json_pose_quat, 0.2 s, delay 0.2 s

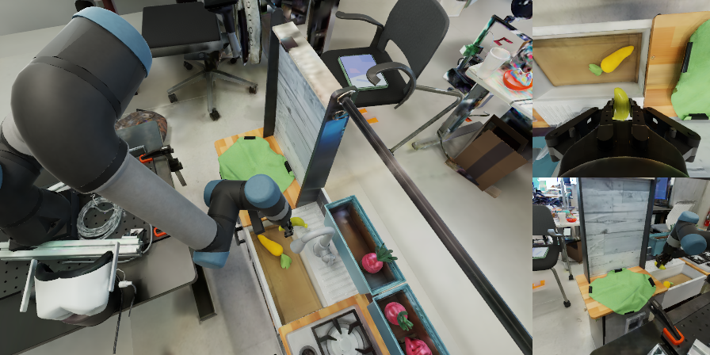R 650 -181 55, 30 -1 -95, 4 100 0, 26. Camera 473 -467 891, 17 48 -86, 94 -33 0
{"arm": {"position": [0.650, -0.181, 0.055], "rotation": [0.152, 0.018, 0.988, -0.002], "gripper": 0.026}}

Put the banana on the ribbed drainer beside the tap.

{"arm": {"position": [0.710, -0.191, 0.030], "rotation": [0.172, 0.018, 0.985, -0.003], "gripper": 0.005}}
